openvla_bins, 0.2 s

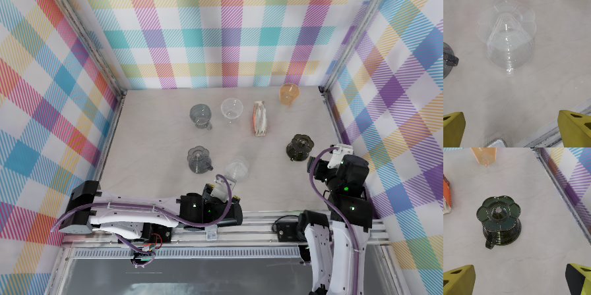R 360 50 707, 20 -41 89, 97 19 -13, 68. L 8 162 724, 31 -21 93, 89 40 -21, 70. Camera 854, -1 -50 -87

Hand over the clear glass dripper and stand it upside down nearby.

128 128 128 128 128 128 191 128 128 129 128 129 129 191
